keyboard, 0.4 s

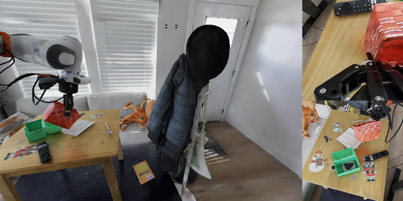R -408 300 523, -23 97 -12, -62 -5 79, 3. Camera 478, 1 39 92, 100 -1 0

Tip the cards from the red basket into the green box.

> d48 f11 s6 i12 l12 x3
